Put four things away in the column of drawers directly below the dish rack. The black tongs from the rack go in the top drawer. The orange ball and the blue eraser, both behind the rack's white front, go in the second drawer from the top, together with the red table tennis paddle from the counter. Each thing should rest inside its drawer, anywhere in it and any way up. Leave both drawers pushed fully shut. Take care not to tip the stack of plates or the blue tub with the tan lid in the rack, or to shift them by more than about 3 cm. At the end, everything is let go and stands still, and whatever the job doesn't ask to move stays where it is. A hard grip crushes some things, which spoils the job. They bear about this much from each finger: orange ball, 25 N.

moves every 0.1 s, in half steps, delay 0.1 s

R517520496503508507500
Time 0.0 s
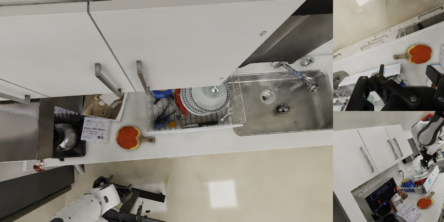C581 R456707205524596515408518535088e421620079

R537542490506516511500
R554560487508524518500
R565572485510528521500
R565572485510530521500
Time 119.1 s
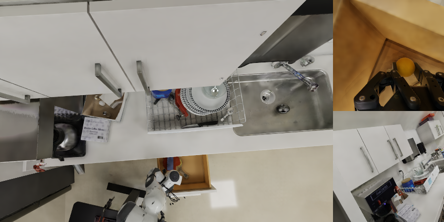C581 R504884173484596477454513588041e475717157

R494472501502504500512
R496444499
R497402497
R495366497
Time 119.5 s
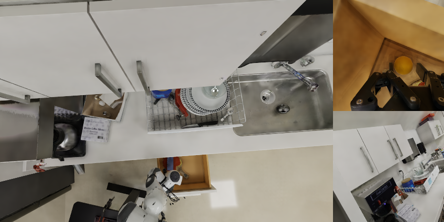C581 R504882174483596478455512589054e476715156

R498340491502504502500
R499326484503506505500
R512326472507514508500
R523330462512520513500
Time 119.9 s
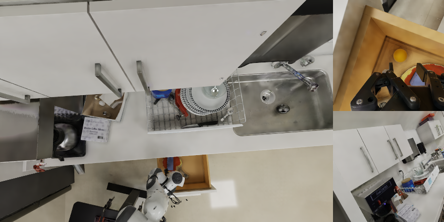C581 R508865176483597480458511590054e478699156

R532340456515526518500e556346412
R539350453518530520500
R531370460517526518500
R521390468515522516500
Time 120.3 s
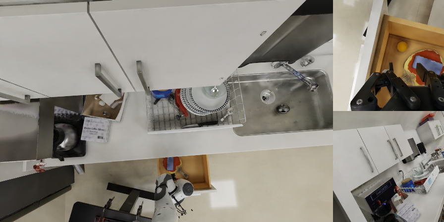C581 R517845172477597490471503596054e485681147

R496426481510512512500
R477454493507504508500
R466474499503500507500
R466484499
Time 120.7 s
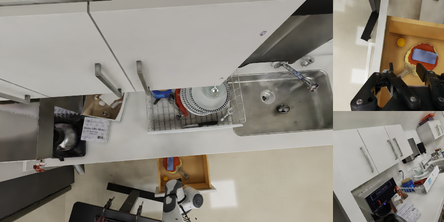C581 R522836169472596497479497598054e489673138

R472486496
R477484495
R483484494
R486486497
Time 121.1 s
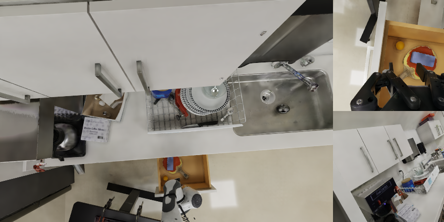C581 R519835169471596497479497598054e489672139

R495488497
R498494498
R503500497
R503504497
